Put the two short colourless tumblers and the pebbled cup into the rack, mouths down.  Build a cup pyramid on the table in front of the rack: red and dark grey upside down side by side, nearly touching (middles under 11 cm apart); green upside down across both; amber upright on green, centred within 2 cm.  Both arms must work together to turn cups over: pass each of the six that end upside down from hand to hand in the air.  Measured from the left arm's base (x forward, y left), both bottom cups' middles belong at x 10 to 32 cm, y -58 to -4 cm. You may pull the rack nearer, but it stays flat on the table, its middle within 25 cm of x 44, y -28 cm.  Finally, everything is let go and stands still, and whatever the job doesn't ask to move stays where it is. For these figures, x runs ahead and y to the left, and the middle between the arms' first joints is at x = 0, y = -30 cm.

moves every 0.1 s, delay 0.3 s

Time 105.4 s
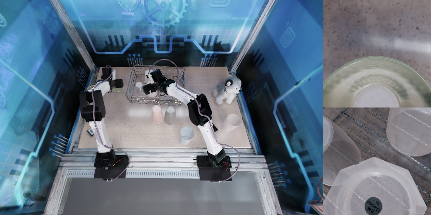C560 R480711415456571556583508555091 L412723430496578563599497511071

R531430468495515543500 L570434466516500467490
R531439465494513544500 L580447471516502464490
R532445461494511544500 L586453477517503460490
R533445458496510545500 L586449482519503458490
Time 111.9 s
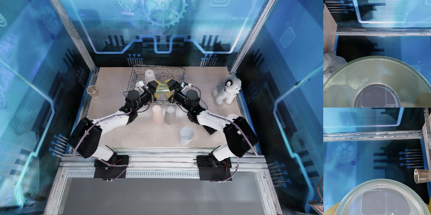C560 R502672385429499571498600499076 L498673385571501570501400500071

R501498499501500500486
R501498499501500500486
R501498499501500500493 L500500500500500500524
R501498499501500500493 L500500499500500500524
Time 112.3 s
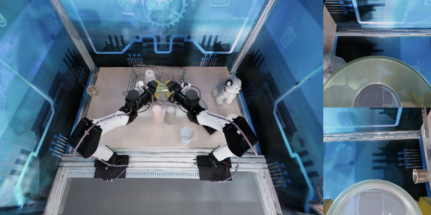C560 R502673385429500571499600498062 L498673385571501571501400500071

R501498499500500501493 L491511504498502504516
R501498499 L482521510495504508500
R507519501499499486490 L460533524491499515500
R514539502497499471490 L441541535489492521500
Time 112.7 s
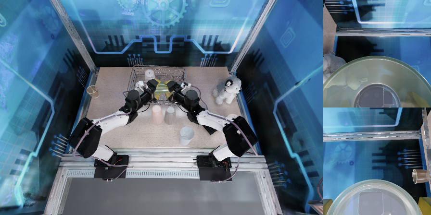C560 R502673385429500571499600499062 L498673385571501570501400500093

R515538496500496460490 L433543533488489526500
R514525490504494456490 L432544526486489529500
R511509479508489457490 L431542515485490531500
R510504471510487457490 L427540508484490532500
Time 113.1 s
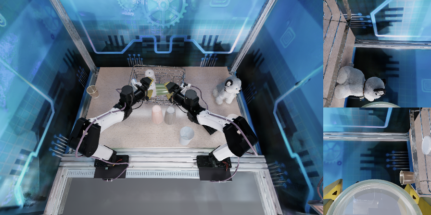C560 R503679386431510571513599498062 L484681394565514575512401508093

R511509464509484456490 L422536502483488534500
R511514459508483454490 L417532498483486535500
R516515456507481454490 L415526496483485536500
R521514454507481455490 L413524495482483536500
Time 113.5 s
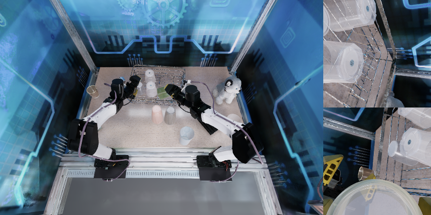C560 R506679381433529568549586512062 L461691401546540579536410525093

R526513451507479456490 L415523493481483537500
R529512449507478457490 L417525492480482537500
R533511449507476458490 L420525488478482538500
R535509449508475459490 L421522486477482538500
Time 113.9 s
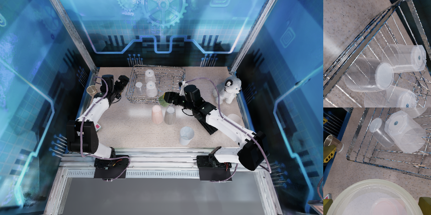C560 R508678370436547561574559532062 L435695403517560578556429543093

R530501456510476465490 L424513489479484538500
R523493463512478471490 L426505491480485538500
R514501476508483478490 L430507499483486533500
R508512485504487482490 L434511505485488529500
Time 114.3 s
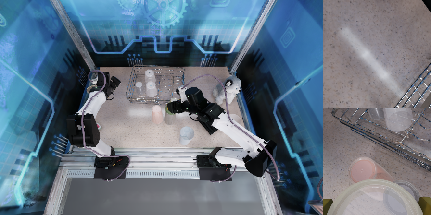C560 R515677357443562554579525556062 L413701404482573566566459563093

R507517491500493486490 L443523502486490520500
R507515493497496490490 L453531497487492513500
R506514495496499493490 L469520496491495508500
R506512495496500494490 L481506498496497506500
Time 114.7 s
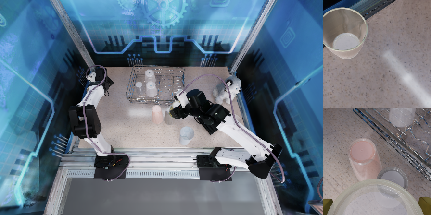C560 R517674351445565552571503571062 L395704406454572552565487575093

R505511496496500495490 L489496500499498505500
R505511495496500495490 L491494500500498505500
R504509496496500496490 L492495500500498504500
R503506497497501498490 L493496499500498504500
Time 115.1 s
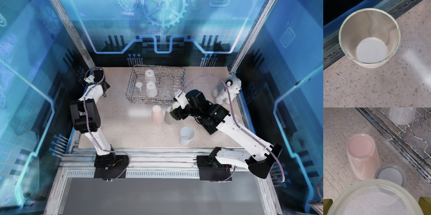C560 R517675350446567551569500573062 L387712405448574543563498578093

R502502498 L494497499500499503500
L495498499
L497500499
L498500499
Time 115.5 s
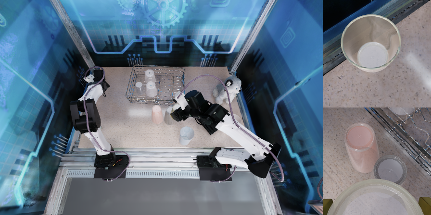C560 R518678349449571549569500573062 L386711405446572543562500578093

R499498500
R499498501
R499498501
R500498501
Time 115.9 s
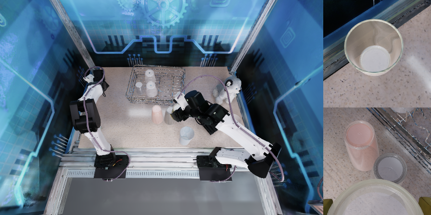C560 R518678349449571548569500573062 L385710405445571543562501578093

R500498501
R500498501
hold
R486487514506500506490 L496503504501500500500
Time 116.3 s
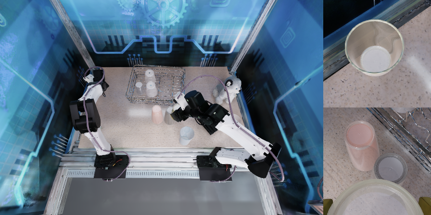C560 R518678349449571548569500572062 L385710405445571543562501578093

R472475527512500512490 L492504509502501500500
R460480538512500512490 L484511513
R454490542510500510490 L480518516501500500500
R456508540506500506490 L479523519
R459519536504500504490 L481524521
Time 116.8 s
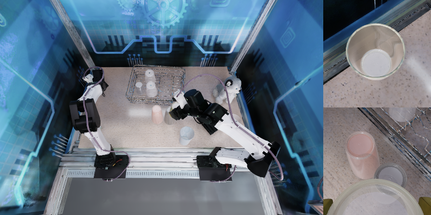C560 R515676352446567551569500572062 L383711406444570544561500579093

R467526529502500502490 L483524521502502498500
R472528523500499500490 L484523522502502498500
R481519515 L486522519501502498500
R487512510 L488522517
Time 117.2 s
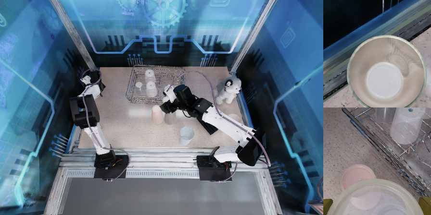C560 R503681364445564553569500572062 L375719409442571541559502580093

R491502506 L494515512
R493499504 L499508509501502498500
R499509498498499498490 L503502508501502498500
R505518492494499494490 L504500508502502498500
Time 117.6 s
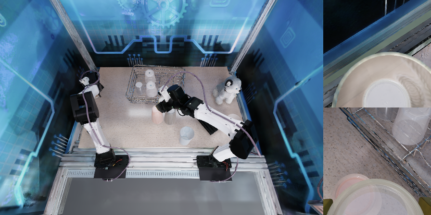C560 R498688368446566552569500572062 L369726413442571540559502581093

R505518492494499494490 L504503506501502498500
R504516493495499494490 L505505504500502498500
R502513495496499496490 L504505504
R501511497497499497490 L503503503
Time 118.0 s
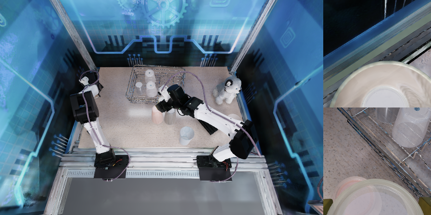C560 R499688368446566552569500572062 L368726414442571541559502581093

R500510497498499497490 L502501502
R500509498498499497490 L501499502
R500508498498499498490
R500506498
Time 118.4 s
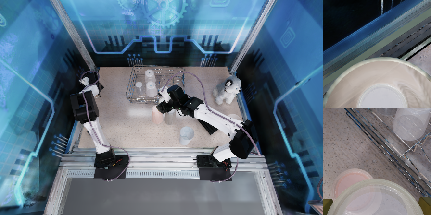C560 R499689367447568550569500572062 L368727414444572541560501580093

R500502499
hold
hold
hold
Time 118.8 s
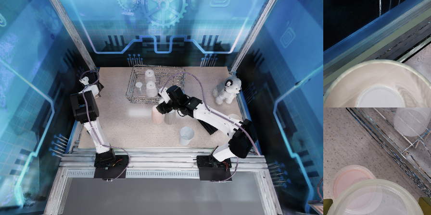C560 R499691366448570549569500572062 L368727415444572542560500580093

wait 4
R500501499500500500520 L500500499500500500493
R500501499500500500520 L500501499500500500493
R500501499500500500514 L500501499500500500486
L500500499500500500486
L500501499500500500486
L500501499500500500486
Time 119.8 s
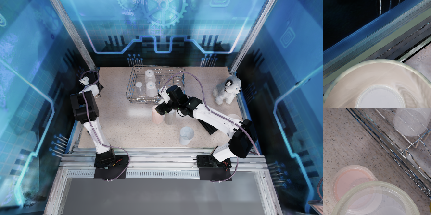C560 R499691366448570549569500572080 L368727415444572542560500580084

L500501499500500500486
L501501499500500500493
R511499490495500494500 L504493490496500499493
R522498480490500489500 L508486482492500498493
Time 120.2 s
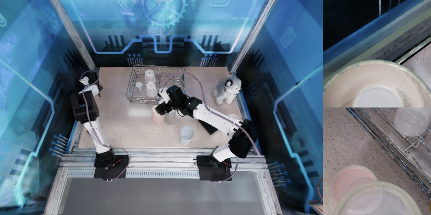C560 R499691366448570549569500572081 L368727415444571542560500580071

R527467483494502493512 L521463478494504498490
R527433491501504501512 L535441476496509499490
R540423501509509508506 L551429470499516500490
R555428507513514512500 L562429464501522500490
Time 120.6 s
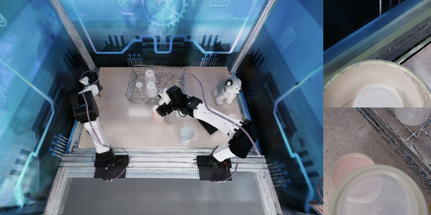C560 R502692364452576545569500572083 L369727414444573540560502580071

R569466518511519509500 L568445454498528499490
R570499527508522506500 L569461448495531498490
R565536531502522501500 L569471445493535498490
R559549534499521500500 L571474445492537498490
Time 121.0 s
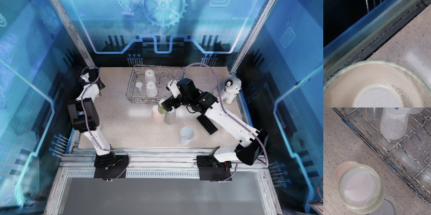C560 R512671364450566556575500567092 L383708407451572549571501570071

R547542526499517500500 L570471445494539498490
R538531519500514500500 L570470445495541498490
R520511513503508501500 L568472444495541498490
R510499509504504502500 L567474444495541498490
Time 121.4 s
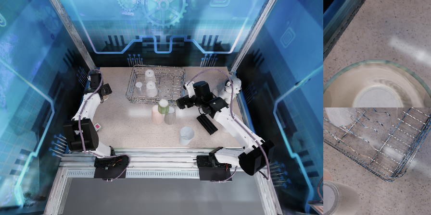C560 R535685372466569564588500547092 L403697392470574560590502543071

R505492508505502502500 L566476444495541498490
R504493506504502502500 L565474443495540498490
R504494505503502501500 L564468445497539498490
R504495504503502501500 L563459447500537498490
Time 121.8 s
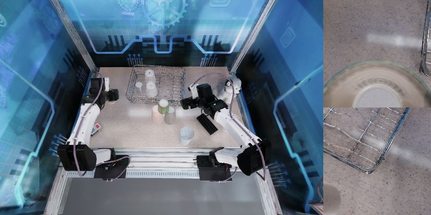C560 R541691375471570565592500540092 L423686379495575566600502506071

R504496503 L560456449501534497490
R503497502 L557457449501531498490
R502497500 L556458451501527498490
R500496500 L555458453502524498490
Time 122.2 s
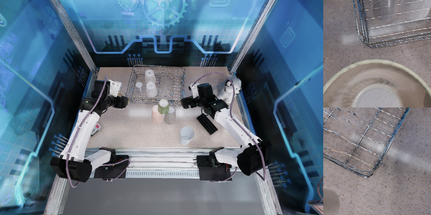C560 R541691376472569567592500539092 L443678366520576561595501468071

R500498499 L561456458504522495490
L566456465505520494490
L553477478501512496490
L538496490498505500490
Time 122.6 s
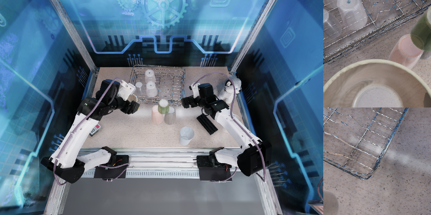C560 R542690376472568568592500539092 L465664353542573554578501438071

L515503498
L504497501500496499490
L498489499502497496490
L496486498503497496490
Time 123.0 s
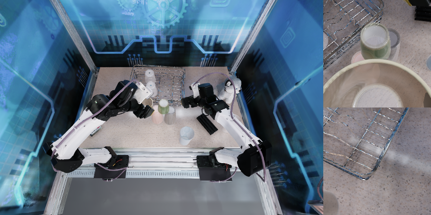C560 R542690376472568568592500539092 L483660346552573544565501424071

L497486497503498496490
L497486497503498496490
L498486497502499496490
L498487497502499496490
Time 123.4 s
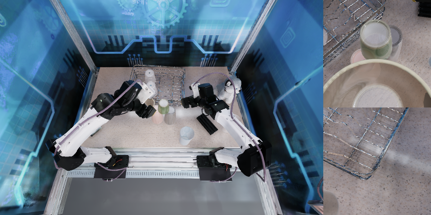C560 R542690376472568568592500539092 L484661347549575544566501425071

L498491498502500497490
L499497498
hold
L501503501
